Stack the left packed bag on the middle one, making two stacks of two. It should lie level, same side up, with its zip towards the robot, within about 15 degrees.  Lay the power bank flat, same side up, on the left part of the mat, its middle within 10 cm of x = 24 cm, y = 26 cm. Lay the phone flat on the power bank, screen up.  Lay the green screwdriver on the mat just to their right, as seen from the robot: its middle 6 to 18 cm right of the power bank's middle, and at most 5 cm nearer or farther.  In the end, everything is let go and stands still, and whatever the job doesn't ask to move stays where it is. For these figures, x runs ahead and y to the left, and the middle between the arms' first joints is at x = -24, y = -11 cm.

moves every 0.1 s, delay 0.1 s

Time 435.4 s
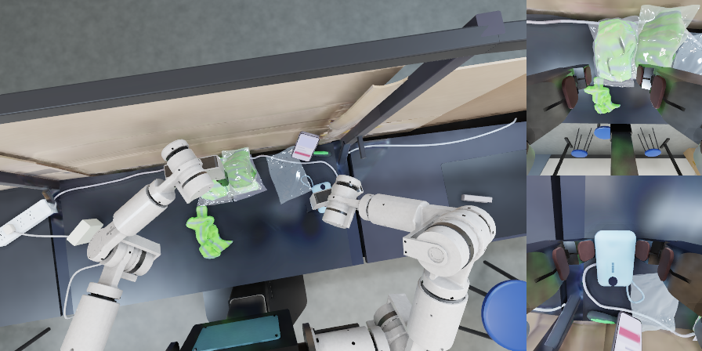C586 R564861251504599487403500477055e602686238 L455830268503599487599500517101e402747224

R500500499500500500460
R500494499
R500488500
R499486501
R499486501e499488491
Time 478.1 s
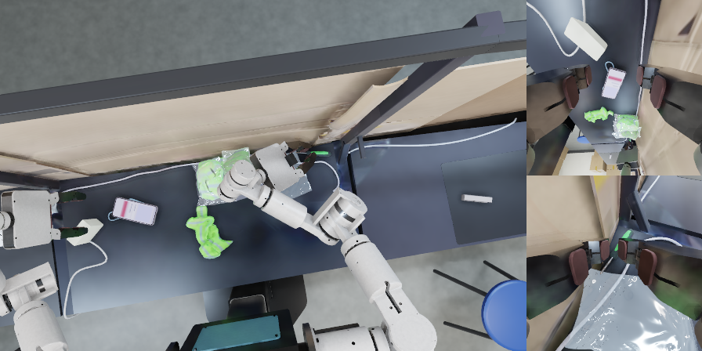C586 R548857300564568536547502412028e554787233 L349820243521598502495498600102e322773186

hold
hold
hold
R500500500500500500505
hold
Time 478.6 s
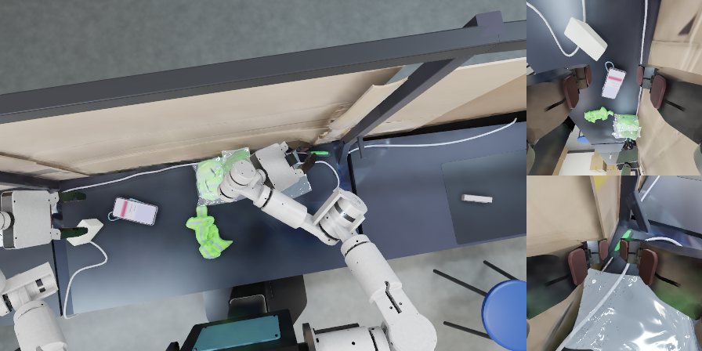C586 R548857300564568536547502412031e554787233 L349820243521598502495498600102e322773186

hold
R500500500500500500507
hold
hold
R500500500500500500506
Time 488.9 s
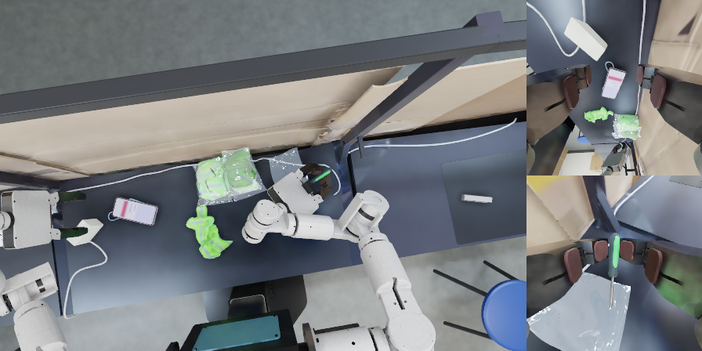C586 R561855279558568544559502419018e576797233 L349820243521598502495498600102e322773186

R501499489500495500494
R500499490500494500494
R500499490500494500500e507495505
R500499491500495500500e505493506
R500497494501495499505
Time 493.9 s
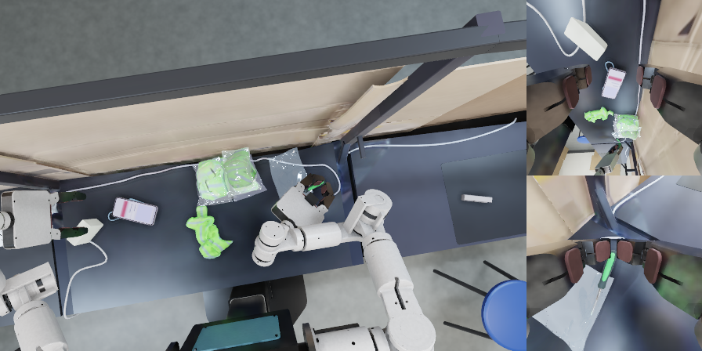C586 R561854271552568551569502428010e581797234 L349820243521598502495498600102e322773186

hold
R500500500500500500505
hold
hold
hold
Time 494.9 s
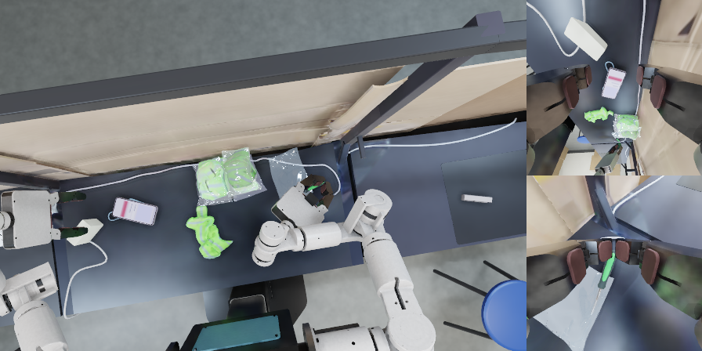C586 R561854271552568551569502428010e581797234 L349820243521598502495498600102e322773186

hold
hold
R500500500500500500505
hold
hold
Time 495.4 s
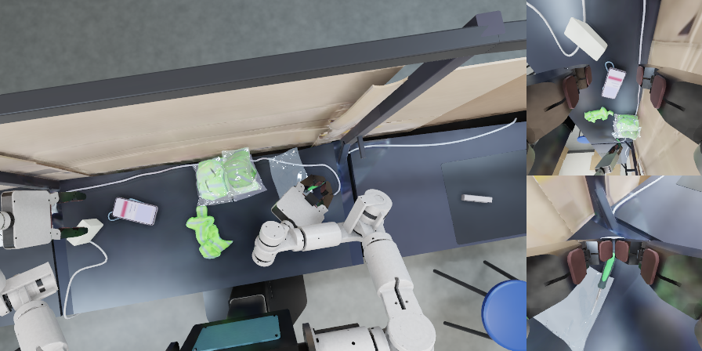C586 R561854271552568551569502428011e581797234 L349820243521598502495498600102e322773186

hold
hold
hold
hold
hold
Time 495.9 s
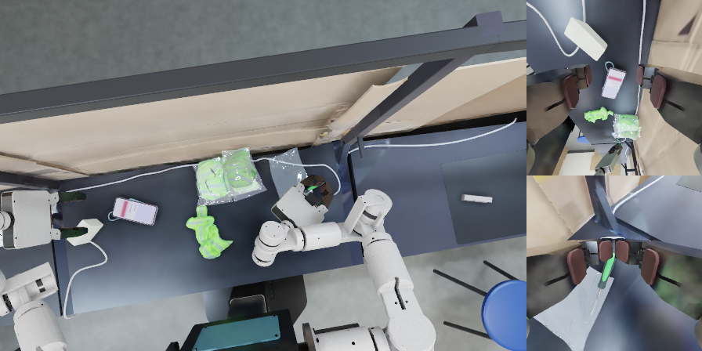C586 R561854271552568551569502428011e581797234 L349820243521598502495498600102e322773186

hold
hold
R500500500500500500505
hold
hold
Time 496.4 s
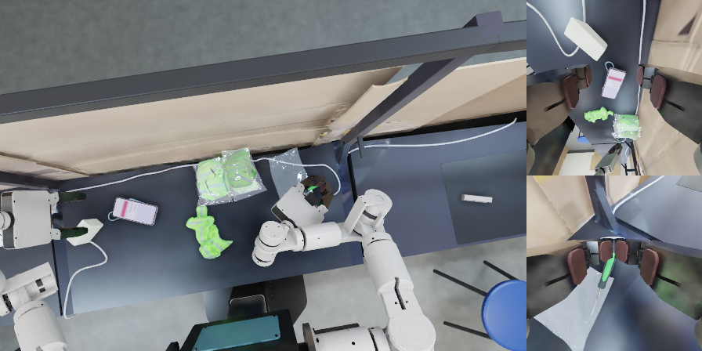C586 R561854271552568551569502428011e581797234 L349820243521598502495498600102e322773186

hold
hold
hold
hold
hold
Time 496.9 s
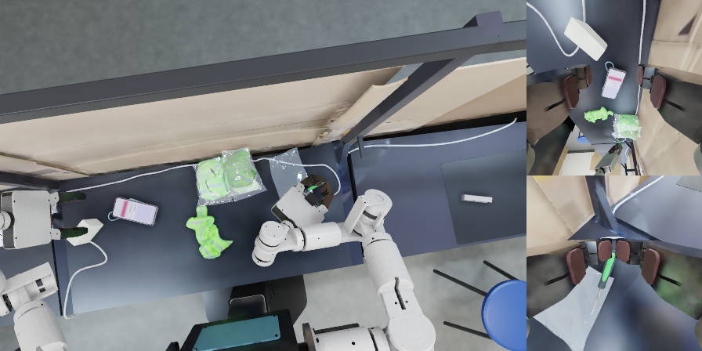C586 R561854271552568551569502428011e581797234 L349820243521598502495498600102e322773186

hold
hold
hold
hold
hold
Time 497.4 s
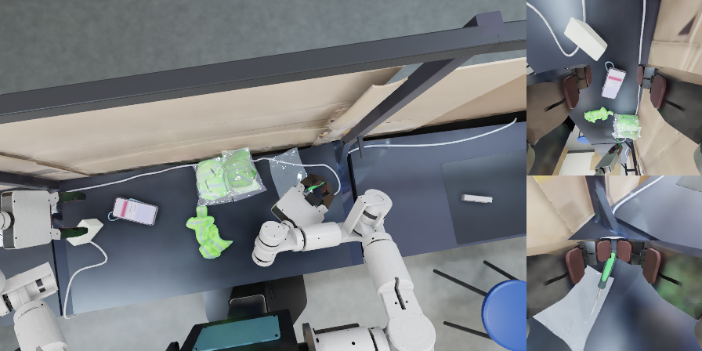C586 R561854271552568551569502428011e581797234 L349820243521598502495498600102e322773186

hold
hold
hold
hold
hold
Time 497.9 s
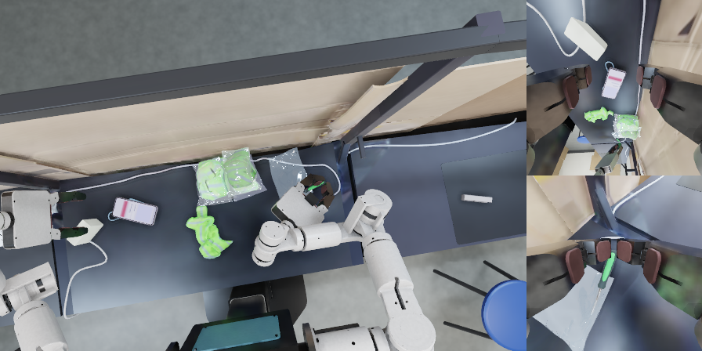C586 R561854271552568551569502428011e581797234 L349820243521598502495498600102e322773186

hold
hold
hold
R500500500500500500505
hold
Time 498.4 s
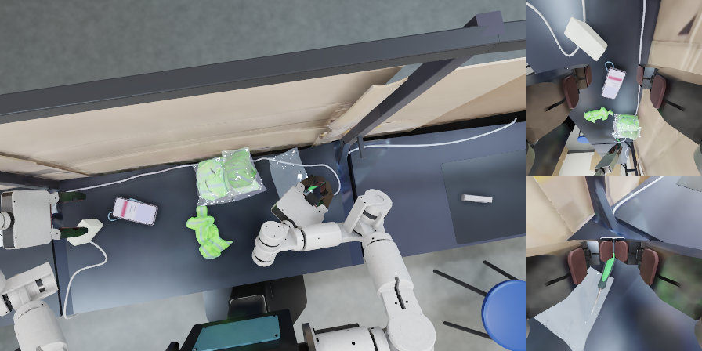C586 R561854271552568551569502428011e581797234 L349820243521598502495498600102e322773186

hold
hold
hold
R500500500500500500505
hold
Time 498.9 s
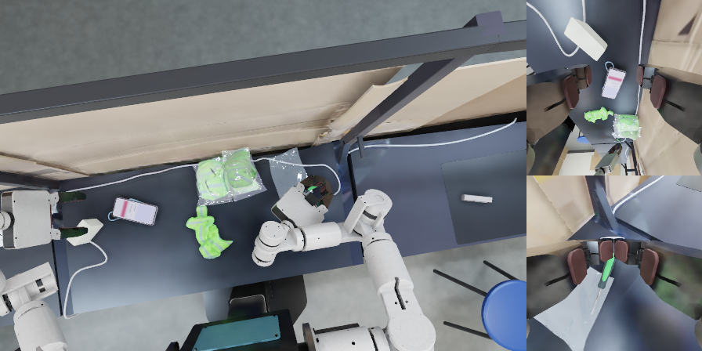C586 R561854271552568551569502428011e581797234 L349820243521598502495498600102e322773186

hold
hold
R496500499500506501538
R493501499499511501540
R491501498499513501512
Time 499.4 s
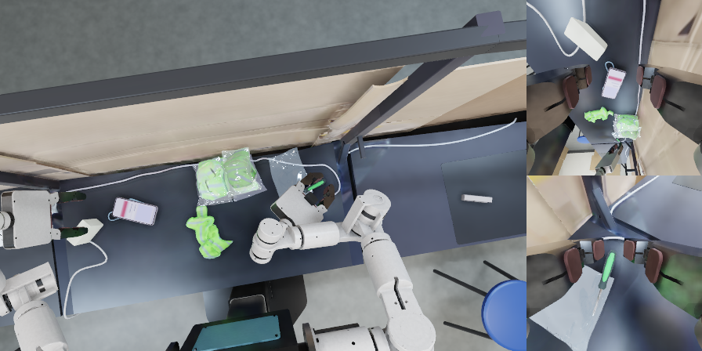C586 R561854271555569548564502424042e579797234 L349820243521598502495498600102e322773186

R492501498499513502500
R494501499499507501506
R495501499500507501500
R494501498500509501500e486492502
R495500498499508501500e488491503
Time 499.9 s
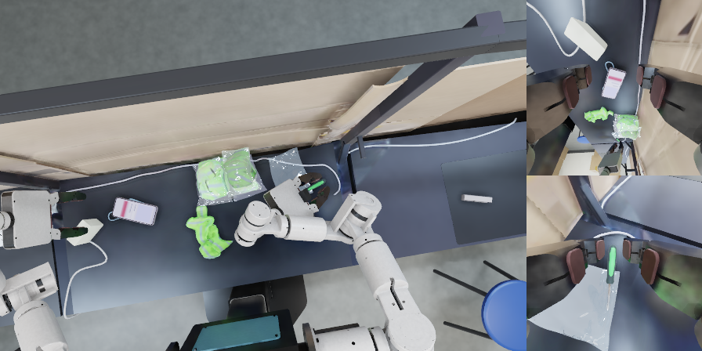C586 R558855270562570536549502413045e570796232 L349820243521598502495498600102e322773186

R497501501500503500500
R499504501
R500505500
R500505499
R500504499
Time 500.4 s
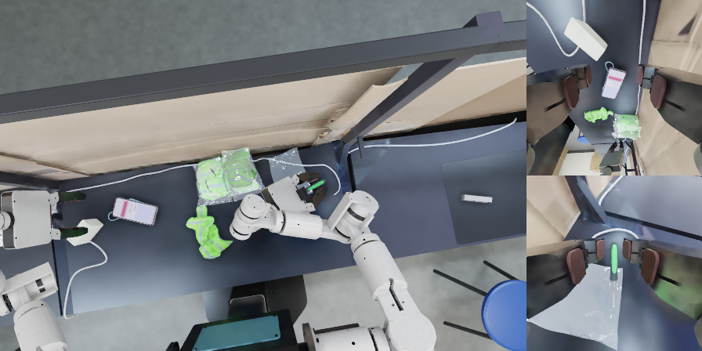C586 R557856270563570533545502411046e567794233 L349820243521598502495498600102e322773186

R500503500
R500503500
R500503500
R501503500
R501503500
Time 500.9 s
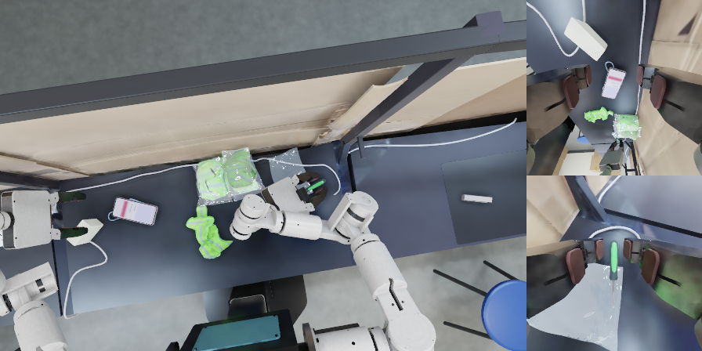C586 R557858270563570533545502411048e568795232 L349820243521598502495498600102e322773186

R500502500
R500502500e501497503
R500503500e501496503
R500502501
R500502500
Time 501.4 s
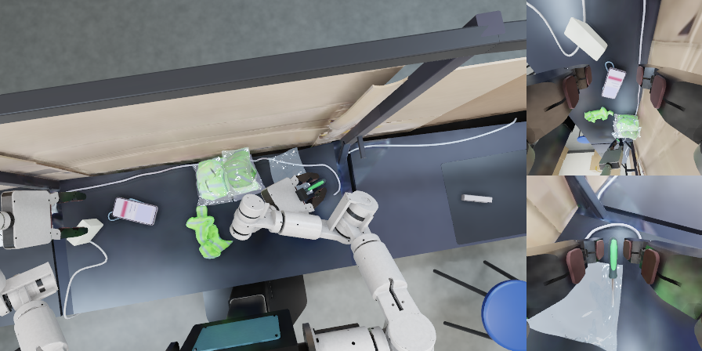C586 R556860270563571533545502411046e568795233 L349820243521598502495498600102e322773186

R500502500
R500502500
R500503500
hold
hold
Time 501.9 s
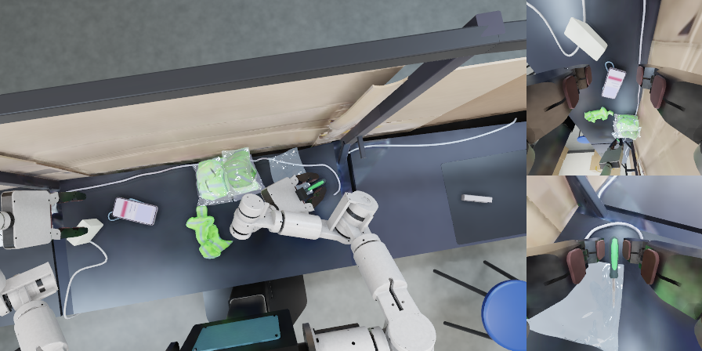C586 R556860270563571533545502411045e568795232 L349820243521598502495498600102e322773186

hold
hold
hold
hold
hold
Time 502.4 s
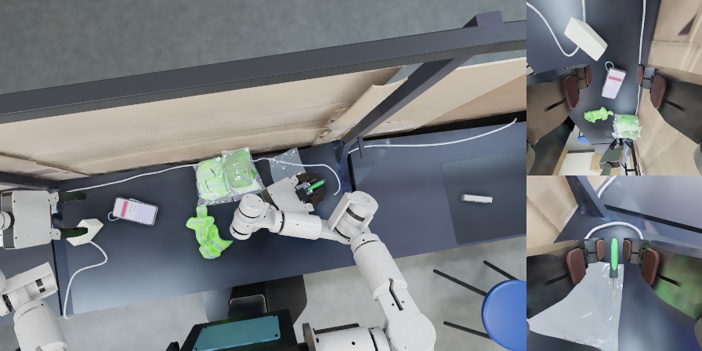C586 R556860270563571533545502411047e568795232 L349820243521598502495498600102e322773186

hold
hold
hold
hold
hold
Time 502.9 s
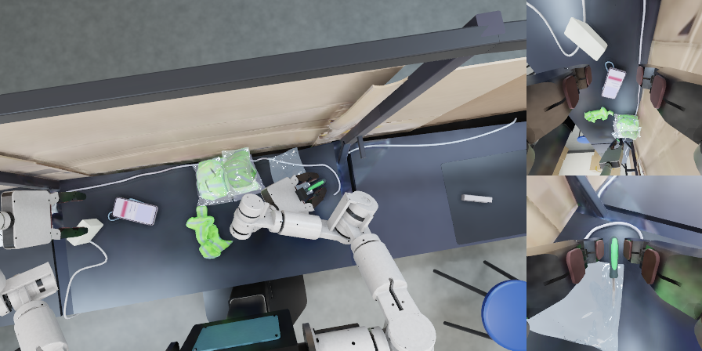C586 R556860270563571533545502411048e568795232 L349820243521598502495498600102e322773186

hold
hold
hold
hold
hold
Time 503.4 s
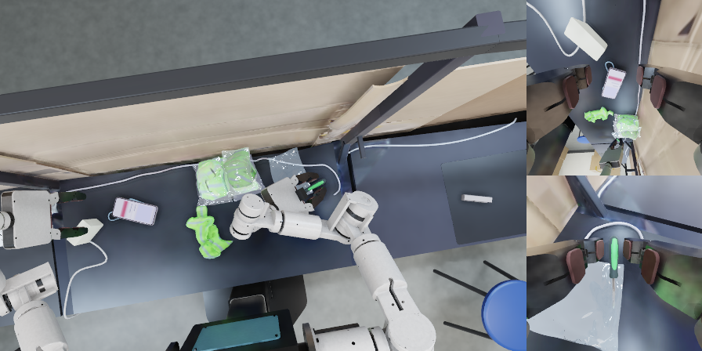C586 R556860270563571533545502411046e568795232 L349820243521598502495498600102e322773186

hold
hold
hold
hold
hold
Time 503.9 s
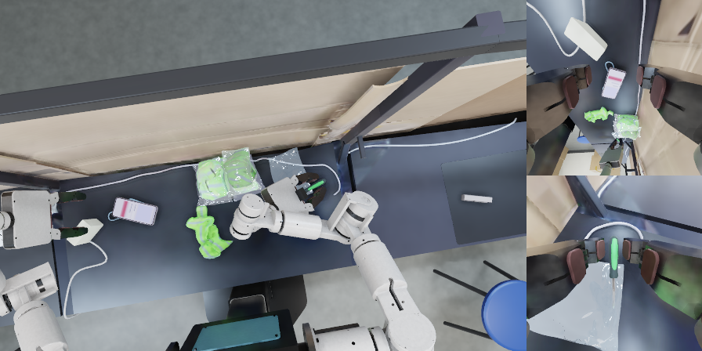C586 R556860270563571533545502411045e568795232 L349820243521598502495498600102e322773186

hold
hold
hold
hold
hold
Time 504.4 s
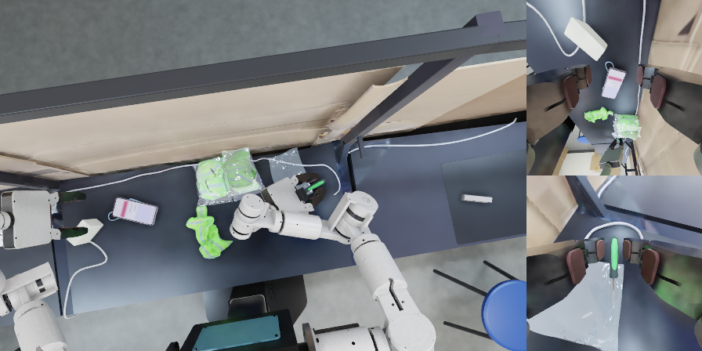C586 R556860270563571533545502411047e568795232 L349820243521598502495498600102e322773186

hold
hold
hold
hold
hold
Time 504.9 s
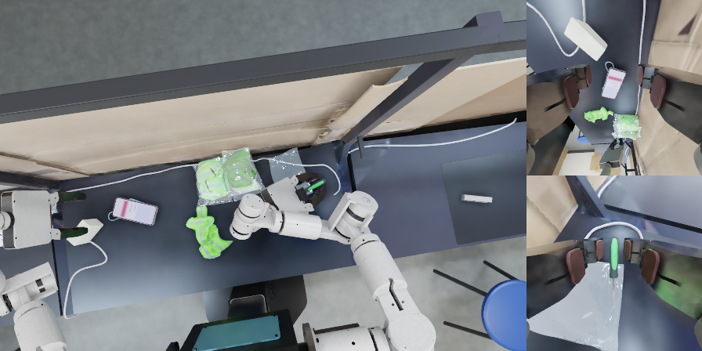C586 R556860270563571533545502411048e568795232 L349820243521598502495498600102e322773186

hold
hold
hold
hold
hold
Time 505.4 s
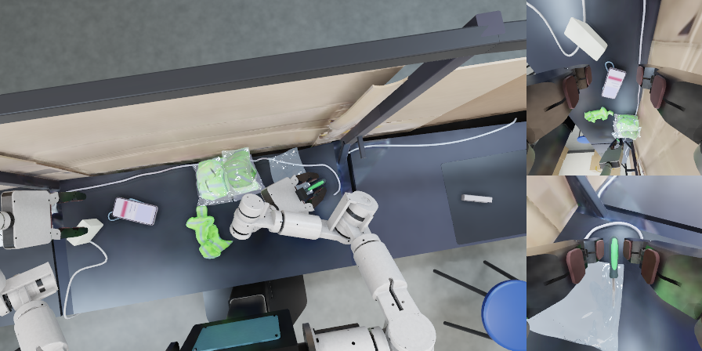C586 R556860270563571533545502411046e568795232 L349820243521598502495498600102e322773186

hold
hold
hold
hold
hold
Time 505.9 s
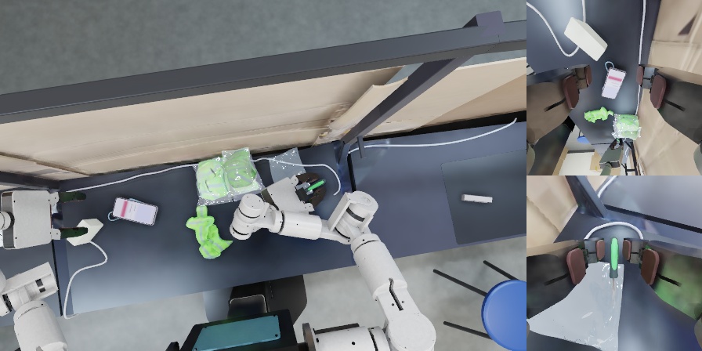C586 R556860270563571533545502411045e568795232 L349820243521598502495498600102e322773186

hold
hold
hold
hold
hold
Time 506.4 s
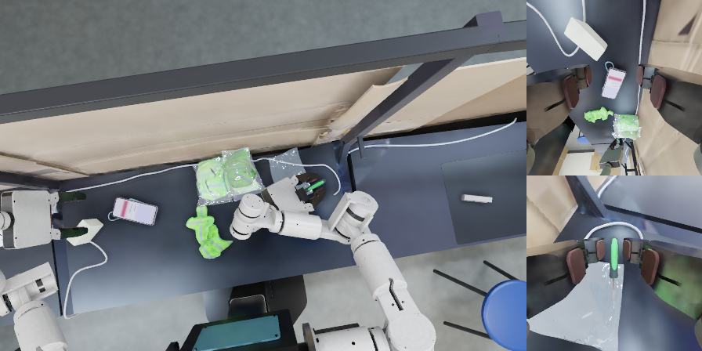C586 R556860270563571533545502411047e568795232 L349820243521598502495498600102e322773186

hold
hold
hold
hold
hold
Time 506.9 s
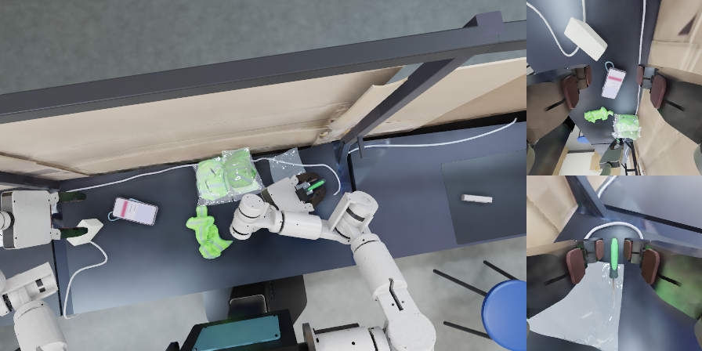C586 R556860270563571533545502411048e568795232 L349820243521598502495498600102e322773186

hold
hold
hold
hold
R500501500
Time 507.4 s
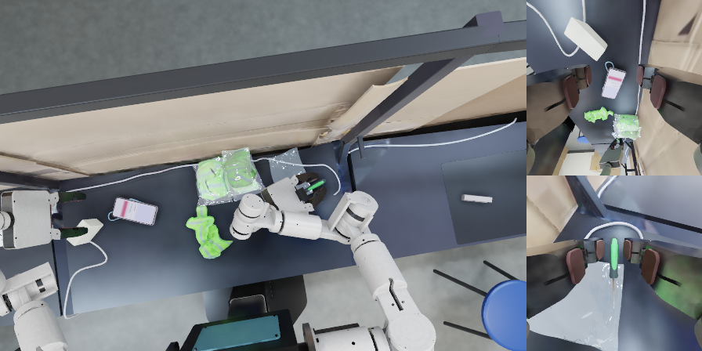C586 R556860270563571533545502411046e568795232 L349820243521598502495498600102e322773186

R500502501
R500502500
hold
R500502500
R500502501
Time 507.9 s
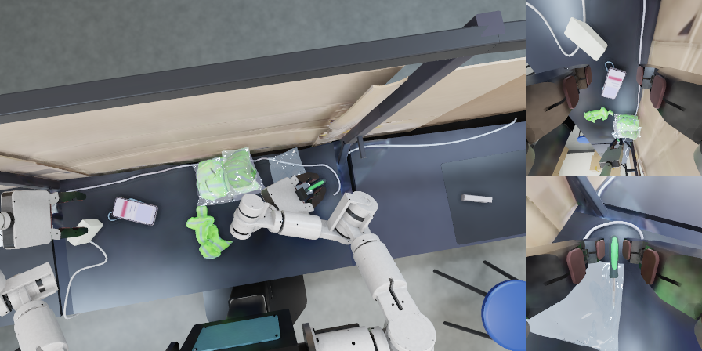C586 R556861270563571533545502411045e568795232 L349820243521598502495498600102e322773186

R500502500
R500503500
R501503500
hold
R501502500
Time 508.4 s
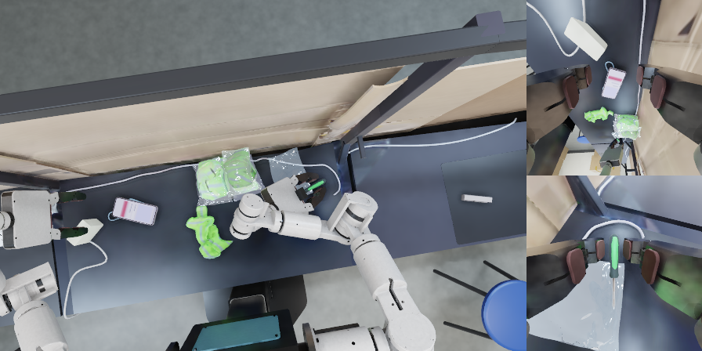C586 R556862270563571533545502411046e568795232 L349820243521598502495498600102e322773186

R500503500
R500503500
R500502500
R500500500
R500500500
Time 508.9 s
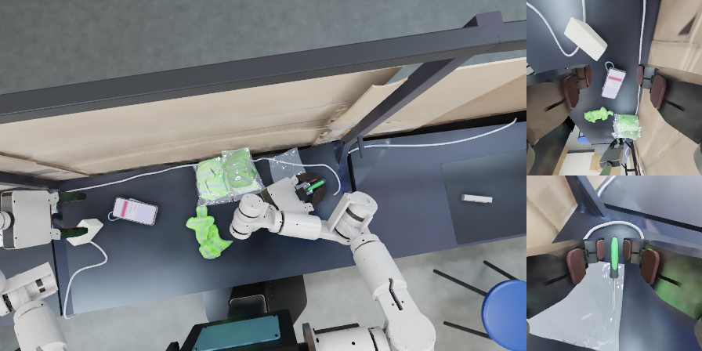C586 R556861270563570533545502411047e568795232 L349820243521598502495498600102e322773186

R500496499
R501493499
R500494500
R500498501
hold
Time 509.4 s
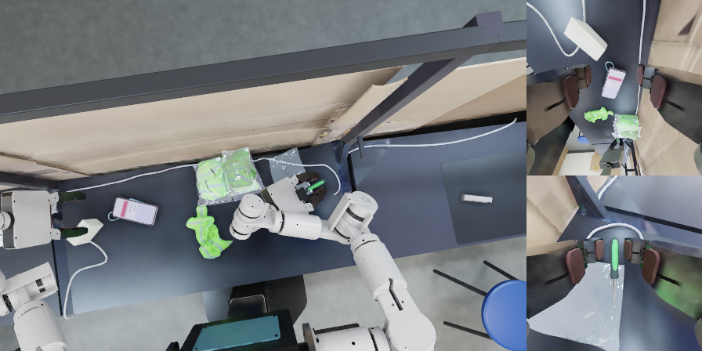C586 R556860270563570533545503411047e568795232 L349820243521598502495498600102e322773186

hold
hold
hold
hold
hold
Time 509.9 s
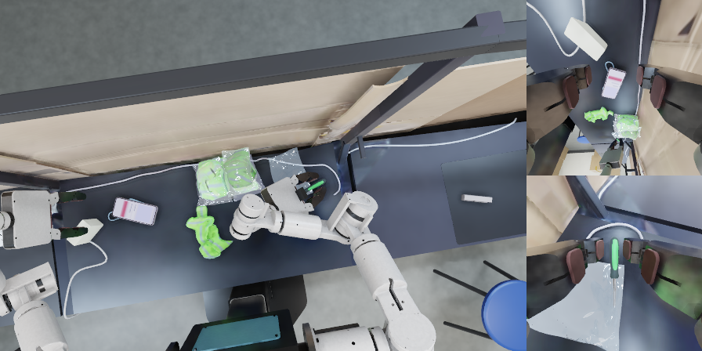C586 R556860270563570533545503411047e568795232 L349820243521598502495498600102e322773186

hold
hold
hold
hold
hold
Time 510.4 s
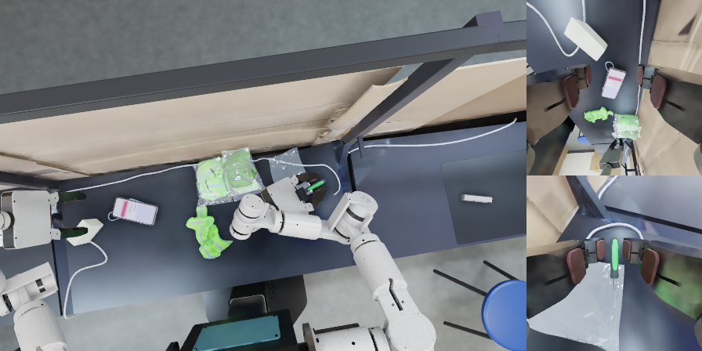C586 R556860270563570533545503411044e568795232 L349820243521598502495498600102e322773186

hold
hold
hold
hold
hold
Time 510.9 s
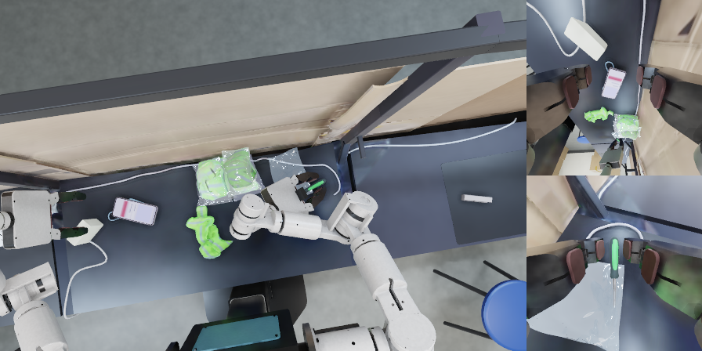C586 R556860270563570533545503411048e568795232 L349820243521598502495498600102e322773186

hold
hold
hold
hold
hold
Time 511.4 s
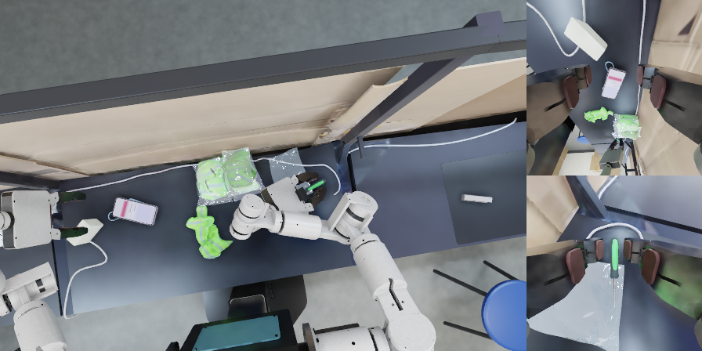C586 R556860270563570533545503411047e568795232 L349820243521598502495498600102e322773186

hold
hold
hold
hold
hold
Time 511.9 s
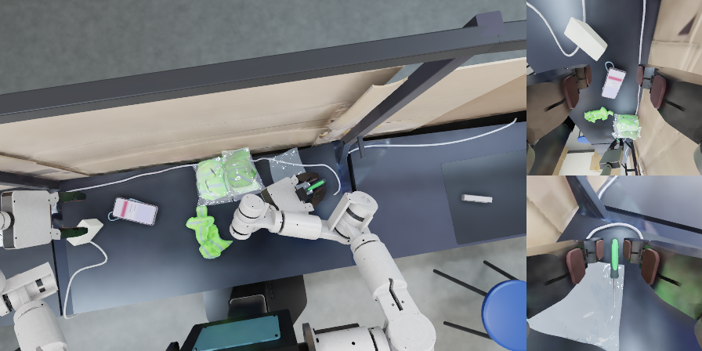C586 R556860270563570533545503411046e568795232 L349820243521598502495498600102e322773186

hold
hold
hold
hold
hold
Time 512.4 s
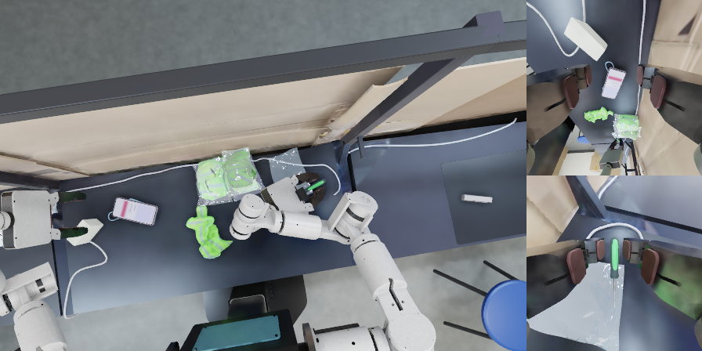C586 R556860270563571533545503411045e568795232 L349820243521598502495498600102e322773186

hold
hold
hold
hold
hold
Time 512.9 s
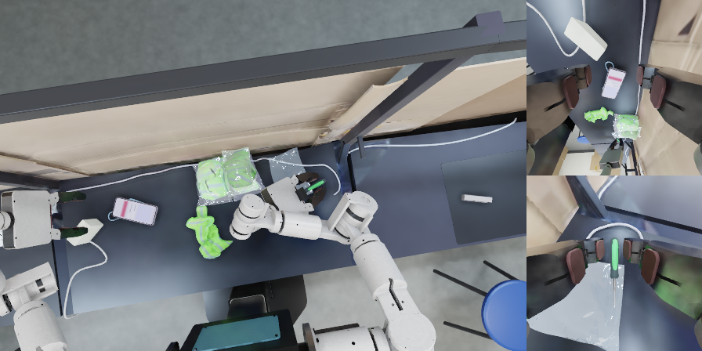C586 R556860270563571533545503411048e568795232 L349820243521598502495498600102e322773186

hold
hold
hold
hold
hold
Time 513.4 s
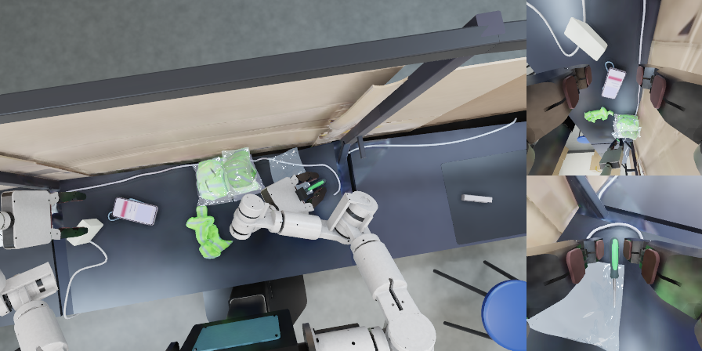C586 R556860270563571533545503411048e568795232 L349820243521598502495498600102e322773186

hold
hold
hold
R500503499
R500506499
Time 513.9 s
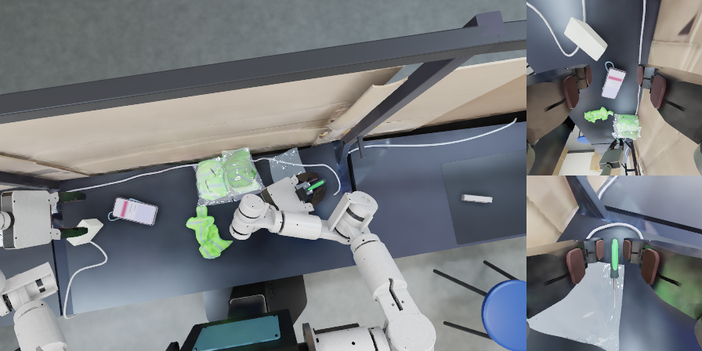C586 R556860270563571533545503411045e568795232 L349820243521598502495498600102e322773186

R501506499499500500496
R501505499
R500503500
R500502500
R500502500
